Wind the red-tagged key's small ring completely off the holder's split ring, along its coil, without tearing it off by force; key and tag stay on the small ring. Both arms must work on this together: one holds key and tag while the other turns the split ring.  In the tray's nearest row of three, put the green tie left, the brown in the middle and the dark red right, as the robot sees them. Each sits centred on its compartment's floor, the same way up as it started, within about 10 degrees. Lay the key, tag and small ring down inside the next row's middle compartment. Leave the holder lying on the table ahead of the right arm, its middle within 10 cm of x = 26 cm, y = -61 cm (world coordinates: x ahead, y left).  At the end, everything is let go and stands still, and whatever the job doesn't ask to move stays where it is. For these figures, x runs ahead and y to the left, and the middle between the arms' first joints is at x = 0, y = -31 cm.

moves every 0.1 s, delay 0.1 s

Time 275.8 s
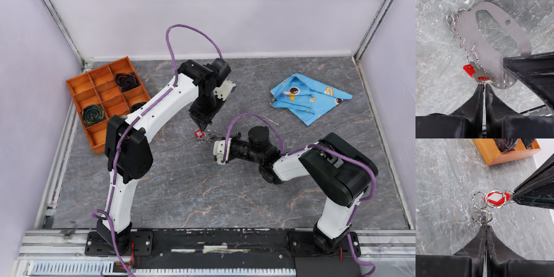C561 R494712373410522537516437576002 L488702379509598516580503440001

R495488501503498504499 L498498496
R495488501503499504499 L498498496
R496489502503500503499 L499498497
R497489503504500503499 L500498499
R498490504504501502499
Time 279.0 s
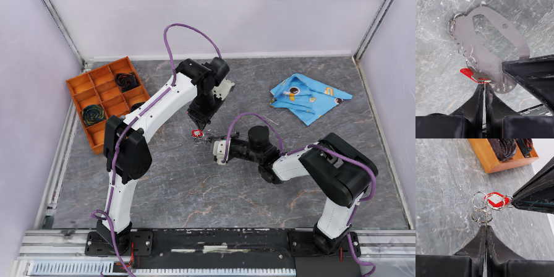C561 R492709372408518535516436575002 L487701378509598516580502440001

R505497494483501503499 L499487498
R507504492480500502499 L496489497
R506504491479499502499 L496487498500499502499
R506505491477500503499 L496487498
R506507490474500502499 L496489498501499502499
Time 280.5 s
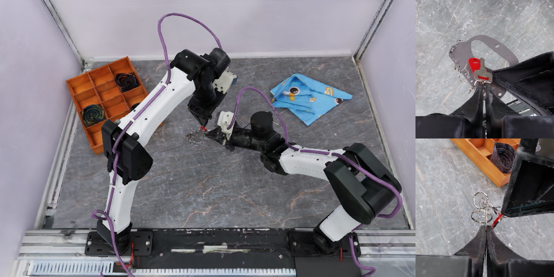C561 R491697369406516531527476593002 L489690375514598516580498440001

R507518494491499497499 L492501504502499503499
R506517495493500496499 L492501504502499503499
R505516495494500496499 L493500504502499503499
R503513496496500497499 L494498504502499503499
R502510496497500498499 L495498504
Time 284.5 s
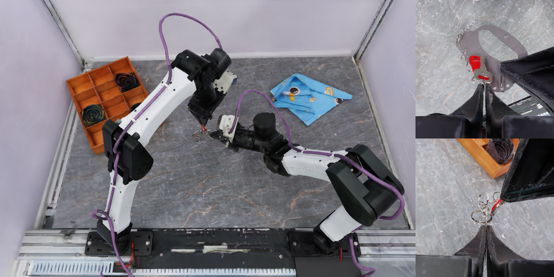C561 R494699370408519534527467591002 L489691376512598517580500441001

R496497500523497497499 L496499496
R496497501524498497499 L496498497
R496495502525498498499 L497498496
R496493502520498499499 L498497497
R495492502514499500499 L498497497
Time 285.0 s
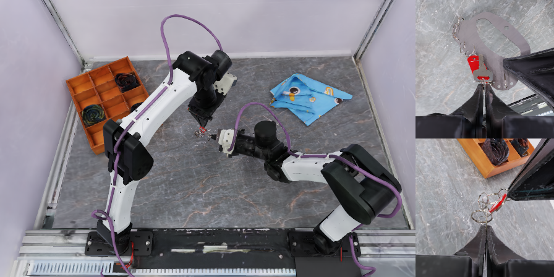C561 R495701370408517536523447582002 L489692376511598517580501441001

R495491502509499501499 L498496498
R493488501508498502499 L499497499
R493489500507498502499
R493490500506498502499
R494490500506498502499
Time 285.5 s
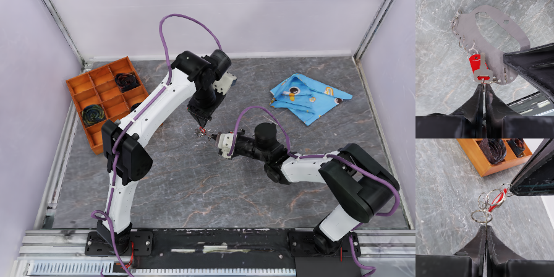C561 R495702370409517537522443579002 L488691375511598517581501441001

R495490501505499503499
R496490501504499503499
R497490501503499503499
R498491501503499502499
R499491501503500502499 L502500500
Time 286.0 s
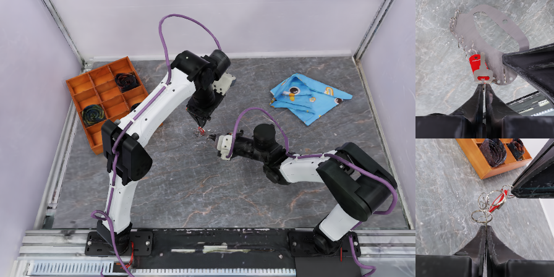C561 R494701370408516536521441578002 L488691375510598516580501441001

R499492501502500502499 L502500500
R499492501502500502499 L502500500
R499492501 L502500500
R499493501 L503500500
R499493501 L502500500
R499493501 L502500500
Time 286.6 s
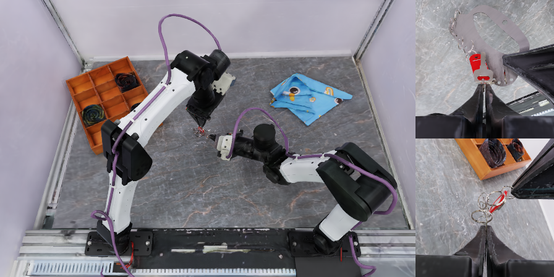C561 R494701370408515536521441578002 L488691375510598517580502441001

R500494501 L502501499
R500495501 L502501499
R500495501 L502501499
R500495501 L502501499
R500495501 L502501499
R500495501 L502501499
R500496501 L502501499
R500496501 L501501498
R500497502 L501501498
R500497501 L501501498
R500497502 L501501498
R500497502 L500501498
R500498502 L500501498
R500498502
R500499503 L500503499499499500499
R501501504 L500505500500498500499
R501503505501502501499 L500506501500497500499
R502504506 L499508502499496500499
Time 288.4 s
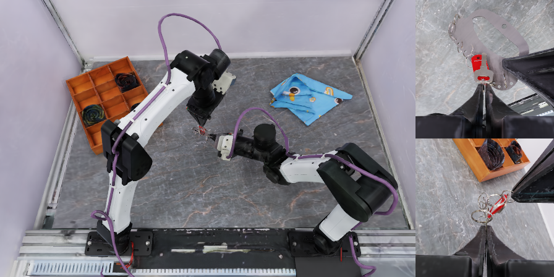C561 R494700370408514536521440577002 L488691376511598518580502441001

R502507506 L498510502499494500499
R503512507499503499499 L497512501498494501499
R503516506498503498499 L497513501498493501499
R504519506497504498499 L497511502498493501499
R506520506497504498499 L498512501498493501499
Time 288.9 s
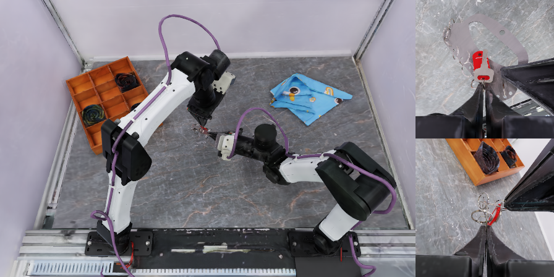C561 R493698370407511536523438575002 L489692377512598519582501443001

R507521504497504498499 L499513500498493501499
R508522503497504498499 L501515498498493501499
R509523501497505498499 L501515498498493501499
R509522501497505498499 L502514497499494501499
R510522501497505498499 L503513498499494501499
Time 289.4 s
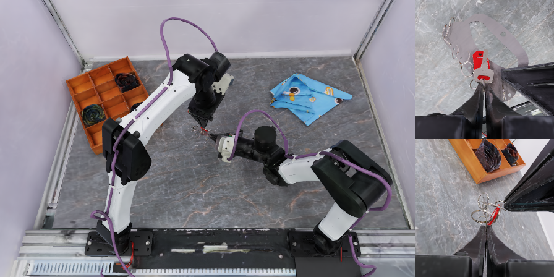C561 R494701370408510537523438575002 L489695377511598518585500448001

R510521502497505498499 L503512497500494502499
R510521502497505498499 L503511498500494502499
R510522500496504498499 L503512497500495502499
R511523500496504498499 L504512496500496502499
R511523499496504498499 L505513495500497502499
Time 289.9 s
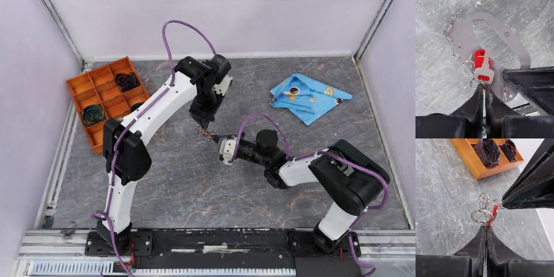C561 R495703370409510539525438574002 L490697377510598518588499452001

R510522499496503498499 L505512496501497502499
R510522498496503498499 L505511496501497502499
R510521498496503498499 L505510496501497502499
R510519500497503498499 L503508497501498502499
R509518501496503498499 L502507498
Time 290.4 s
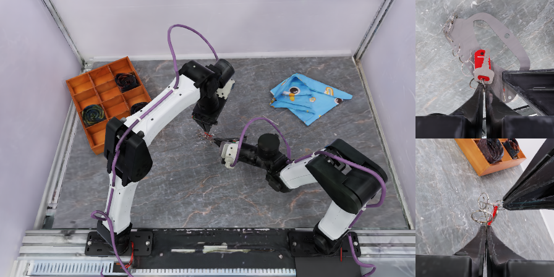C561 R497705369409510540525438574002 L491700376510598518589500454001

R507517502496503498499 L501506498
R507517502496503498499 L501505498
R507517502496503498499 L500506498
R507517501496503498499 L501506498
R507515501496502498499 L501505498
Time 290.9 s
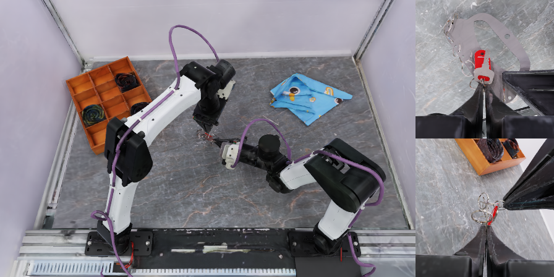C561 R497706368409510540526438574002 L492701376509598519589501454001

R506511501497502498499 L500502498
R504506502
R502506500 L499501497
R501506500 L499499497
R501506500 L499499497
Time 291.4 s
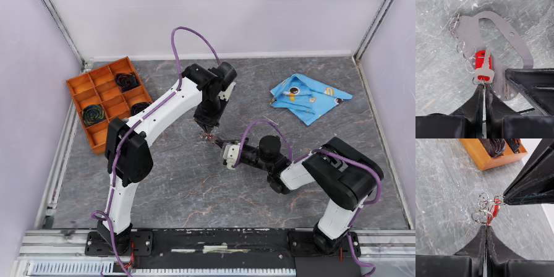C561 R498708369410511541526439574002 L492702376508598520589502455001

R501506500 L499499498
R501505499 L499499498
R501505499 L500499498
R501505499 L500500498
R501505499 L500500498
R501505499 L500500498
R501505499 L500500498
R500505499
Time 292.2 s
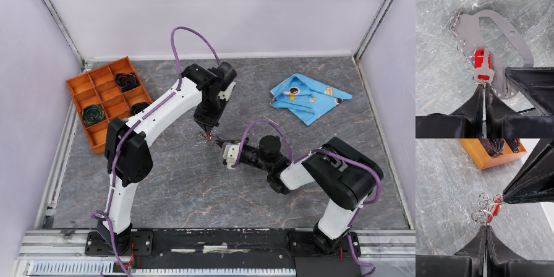C561 R498708369410511542527439574002 L492701376508598520589502455001

R501505499
R500505499
R500505499
R500505499
R500504499
R500504499
R500504497 L500499498
R498503495 L499500496
R498503493 L498500494
R497504491 L497500491
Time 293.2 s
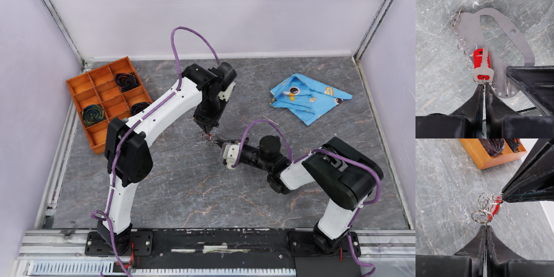C561 R499708369410511542527439574002 L491701375507598520589503455001

R498504491 L497500491
R496503488 L499501491
R496504488 L500503494
R496504487 L500505495
R495505486 L501506496
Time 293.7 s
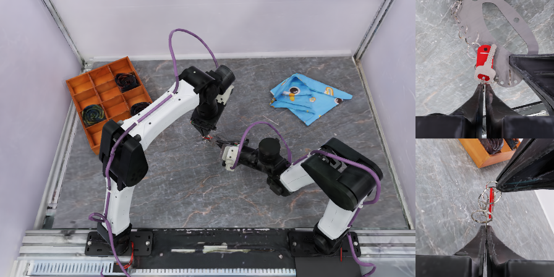C561 R499708369411511544529438573002 L489700372506598519589503455001

R494506486498498499499 L501506497
R494506485498497499499 L502506498
R494507485498497499499 L502505499501498497499
R494508484497496500499 L502505499501498497499
R493509483497496499499 L501505499
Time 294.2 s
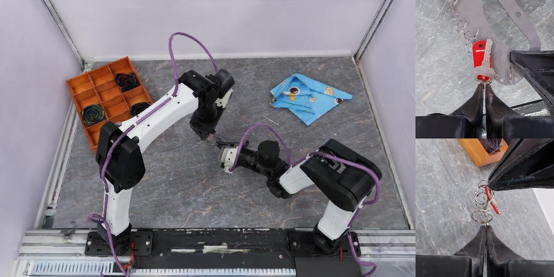C561 R499709368412511546530437572002 L489701369506598518589503454001

R493508485497496499499 L502505500
R494508487497496499499 L502505502
R495508488497496499499 L503504503
R495508488497496499499 L503504503
R495508488497496499499 L503504504
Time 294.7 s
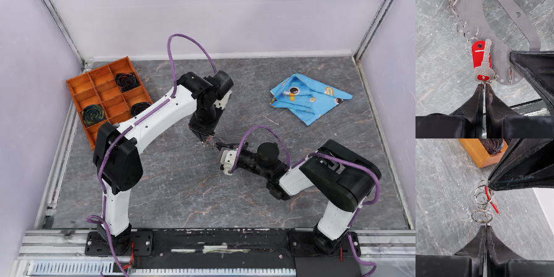C561 R498709367412511546530437572002 L488702368506598518589503455001

R495508488497496499499 L503504503
R495508489497496499499 L503504503
R496508491497497499499 L503502504
R497507494497497499499 L503500504
R498507495497498499499 L502499502
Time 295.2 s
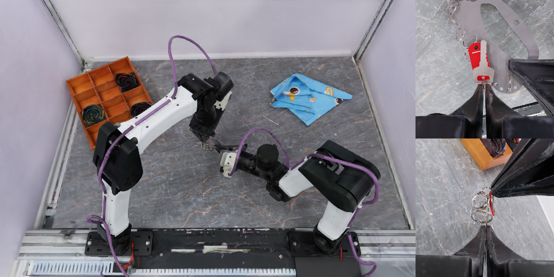C561 R497709365411510545529437572002 L489703368507598519590502455001

R500507497497498499499
R500506497497499499499
R500506497497499499499
R500506497497499499499
R500506497497499499499
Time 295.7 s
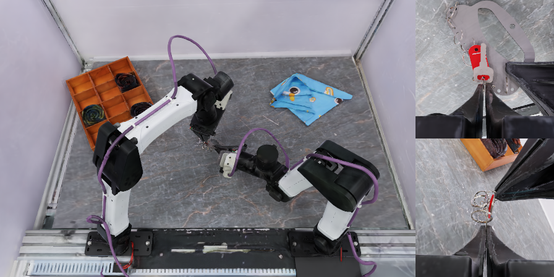C561 R497709365411510544529437572002 L489703369508598519590502456001

R500506497497499499499
R500506497497499499499
R500506497497499499499
R501506498497499499499
R501506498497499499499
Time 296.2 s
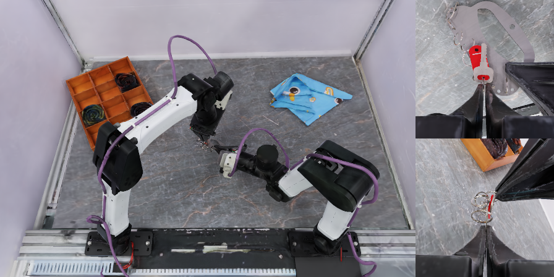C561 R497709364411510544529437573002 L489703369508598519590502456001

R500506498497499499499
R500506498497499499499
R501506498
R501506498
R501506499
R502506500
R501495505502502501499
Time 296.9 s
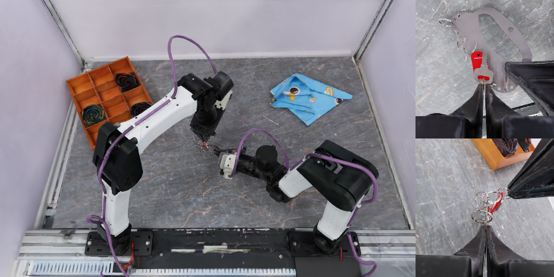C561 R496712362410513541526440576002 L489703369508598519590501456001

R501495505502502501499
R501495505502502500499
R501495505502502500499
R501495505502502500499
R501495505502502500499
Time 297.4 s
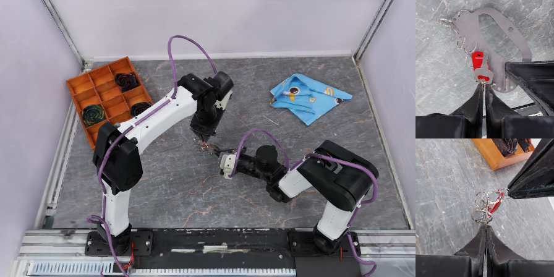C561 R496712362410513541526440576002 L489703369508598519590501456001

R501495505502502501499
R501495505502502500499
R501495505502502500499
R501495505502502500499
R501495505502502500499
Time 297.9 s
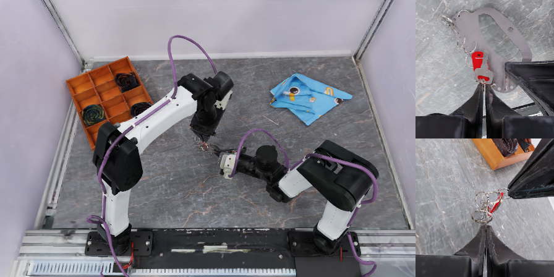C561 R496712362410513541526440576002 L489703369508598519590501456001

R501495505502502500499
R501495505502502500499
R501495505502502501499
R501495505502502500499
R501495505502502501499
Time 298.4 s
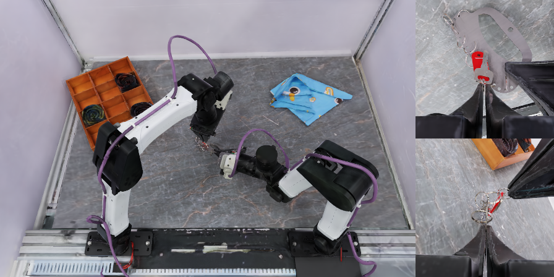C561 R496712362410513541526440576002 L489703369508598519590501456001

R501495505502502500499
R501495505502502500499
R501495505502502500499
R501495505502502501499
R502495505502502500499
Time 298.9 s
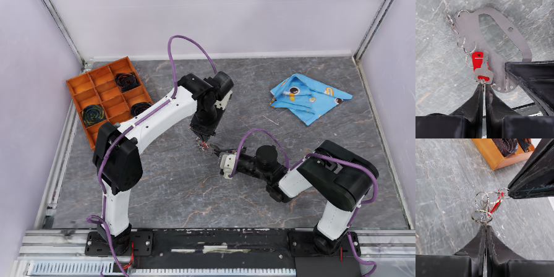C561 R496712362410513541526440576002 L489703369508598519590501456001

R501495505502502500499
R501495505502502500499
R502495505502502500499
R501495505502502501499
R501495505502502500499
R501495505502502500499
R501495505502502500499
R501495505502502500499
R501495505502502500499
R501495505502502501499
R501495505502502500499
R501495505502502500499
R501495505502502500499
R501495505502502500499
R501495505502502501499
R501495505502502501499
R501495505502502500499
R501494505502502500499
R501493505502502500499
R501493505502502500499
R501492505502502501499
R502492506502502501514
R502492507502503501511
R502491508503503501521
R500476514510503504511
R499470516512503506520 L499499502
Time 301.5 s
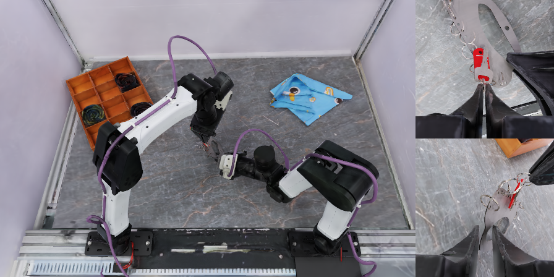C561 R498719360411524538521448583020 L490703368509598518590500455001

R497458521516503509513 L499499502
R496453522518503510509 L500500502
R495451523520503511500
R494451523520503511500
R494450523520504511500
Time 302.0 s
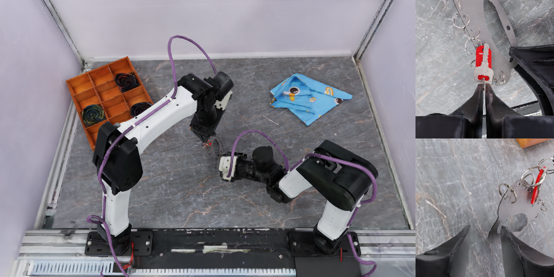C561 R498723358411529535519451585036 L489703368508598518590501456001

R494450523520504511500
R494450524520504511500
R495451523520504511500
R494452522519503511500
R494453520517503511500
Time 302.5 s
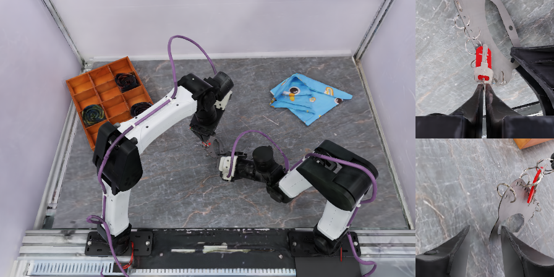C561 R498721359411527537519449584036 L489703368507598519590502456001

R493458515515502510500
R495468509511501508500
R497481505507501506500
R498490502504500504500
R499494501502500503500
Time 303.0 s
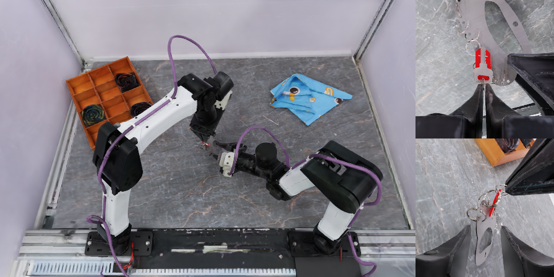C561 R497711364410515541525440576036 L489703369507598519590502456001

hold
R500504499
R500506498
R500507498
R500508498497500498500
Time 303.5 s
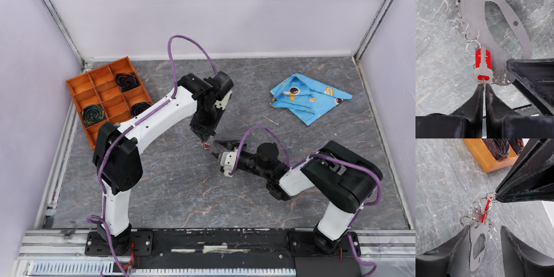C561 R497709364410511542527438574036 L489703369508598519590502456001

R500507498
R500506498
R500505499
R500505499
R500504499
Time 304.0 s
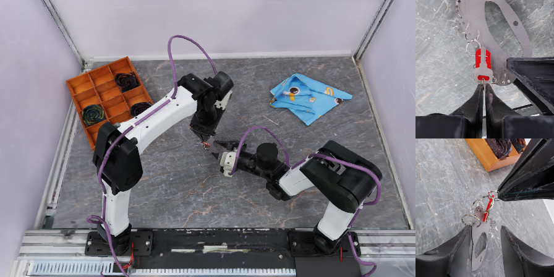C561 R497710364410512542526439575036 L489703369508598519590502456001

R500502499
hold
hold
hold
hold
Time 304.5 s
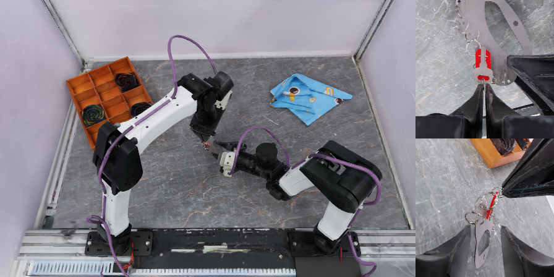C561 R497711364410514542526440576036 L489703369508598519590502456001

R500498500
R501501503505505500500
R502504506510510500500
R502506510512513500493
R502506509513512500493
R503500511512508501495
R503495512511505502500
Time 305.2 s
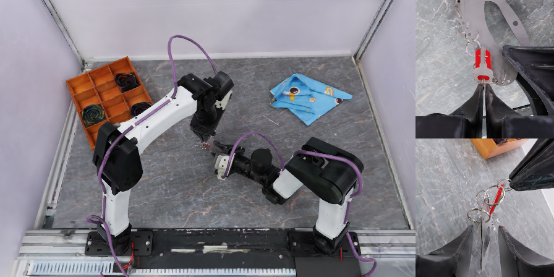C561 R497716366415513551532436570030 L489703369508598519590502456001

R499493511509502503500
R496492511508500503500
R494490510507499503500
R494489509506499503500
R494489506506499503500
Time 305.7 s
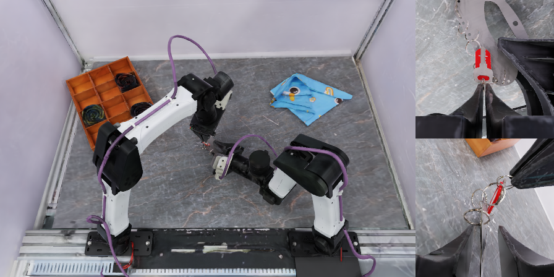C561 R496717369416510554535433566030 L489703369508598519590502456001

R494491505505498502500
R493492504505498502500
R492492503505498501500
R492493503504498501500
R492494502504498501500
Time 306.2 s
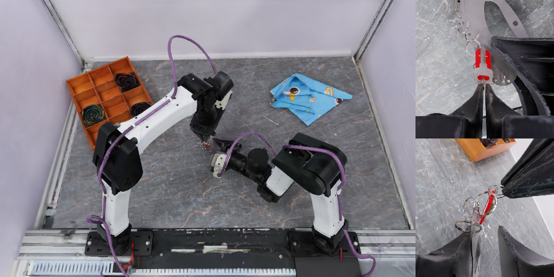C561 R494715371416507554536433564030 L489703369508598519590502456001

R493495502504498501500
R495497501503498500500
R497498500503498500500
R497496500503498500500
R497496499503498500500
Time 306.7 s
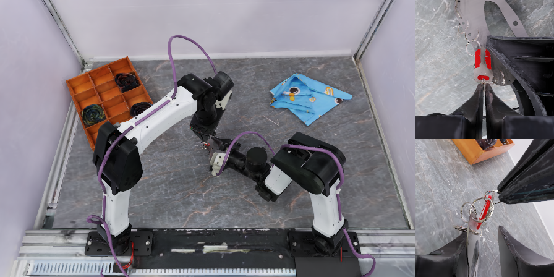C561 R493714372416506554536432564030 L489703369508598519590502456001

R497496499503498500500
R497497499503498500500
R498497500
R498498500
R499498500
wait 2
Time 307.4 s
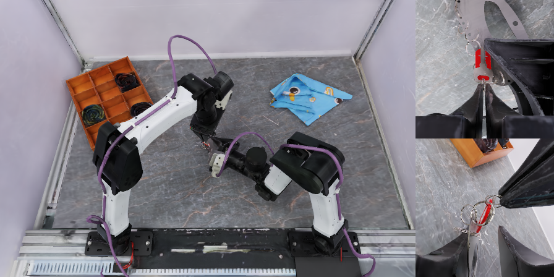C561 R492714372415505553535431563030 L489703369508598519590502456001

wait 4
R499500500
R499500501
R498500501
R498501502
R498501502500501500493 L499500500500501500499
R499501502499501500493 L500500500500502500499
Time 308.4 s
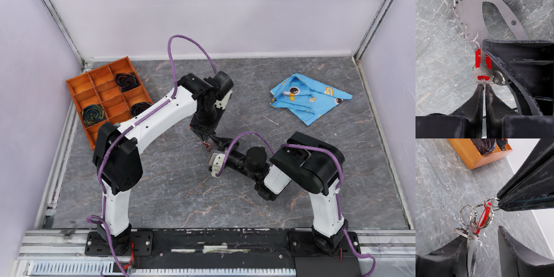C561 R492713372415504553536430562029 L489703369508598519590501456001

R500501501499501499492 L499501499500504500499
L499502497500505500499
L498503497500506500499
L498504496500506500499
R500500499 L497505495500506500499
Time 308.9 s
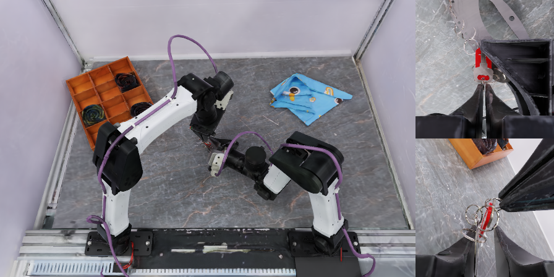C561 R491714372415504552535431563021 L489703369508598519588502453001

L497506494500506500499
R500499499500500501495 L496505495500505500499
R500499499501500501495 L497504495500505500499
L498504496500504500499
R500498499 L498504495
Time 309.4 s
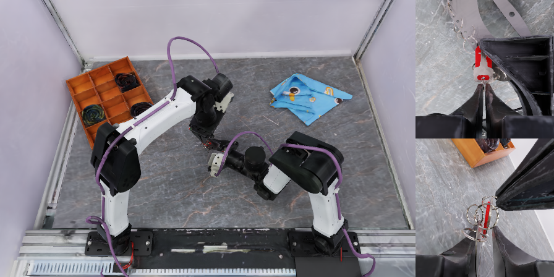C561 R491714372415506552535431563016 L489704368510598519586502449001

R500498499 L498504495
L498504495
R500498499 L498503495
L498504496
L498503496
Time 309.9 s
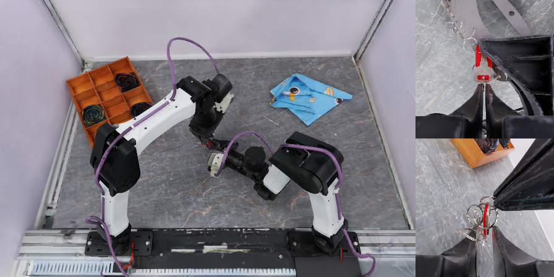C561 R491714372415505552535431563016 L488704368510598519585502447001

L500502497
L501501498
hold
hold
hold
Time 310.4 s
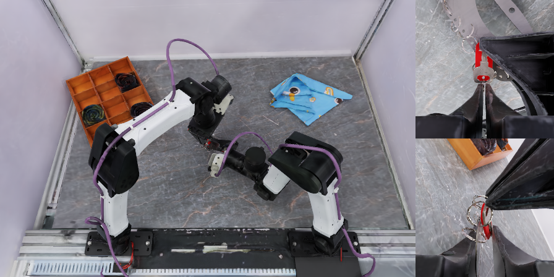C561 R491713372415504553536430562016 L488705367509598518585502447001

R500502499
R500502499
R500502499
R500502499
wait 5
L500500501
hold
R500501499499500500495 L500499502
R500502499499500500495 L500499502
R500501500499500500495 L501499502
R500500500 L500498503
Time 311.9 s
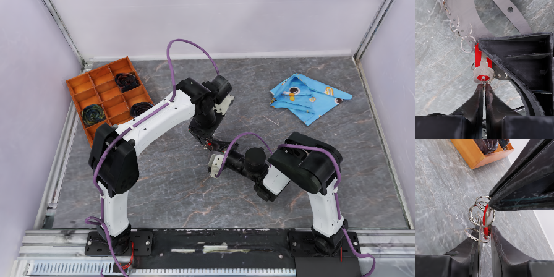C561 R491714372415504552535431563012 L488705367510598518584501446001

L500498503
R500499500 L501497503
R500500500 L500497503
L500498503
hold
hold
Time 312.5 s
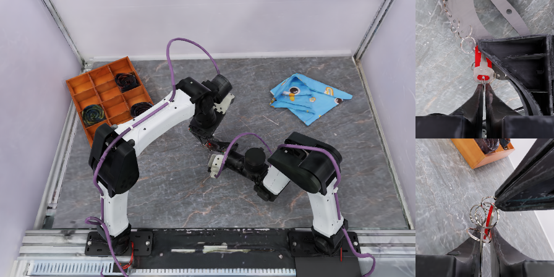C561 R491714372415505552535431563010 L489704367511598519584501446001

hold
R500500500500500500490 L498502501
R500500500500500500490 L498504500
R500501500500500499493 L498504500
R500501500500500499493 L498504500
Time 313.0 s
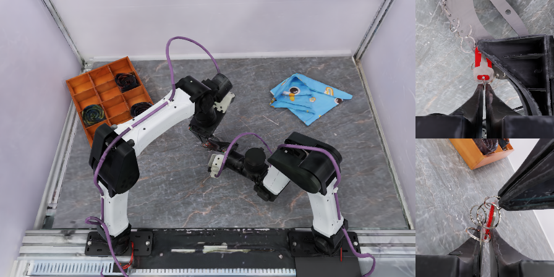C561 R491714372415504553536431563008 L489703368511598519584501446001

R500501500500500499493 L498503501
L499503501
L499502501
R500498501
R500497501
